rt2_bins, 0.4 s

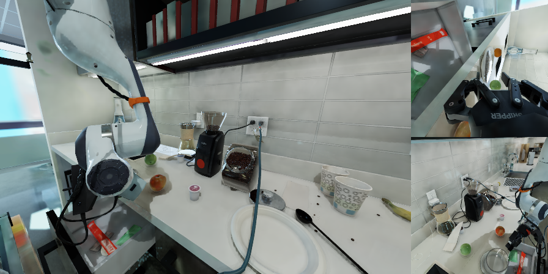R 342 144 59, 40 79 -45, 21 40 89, 60. Camera 91 -410 355, 85 48 -21, 50 -86 4

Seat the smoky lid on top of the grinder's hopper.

0 136 144 122 128 128 128 82
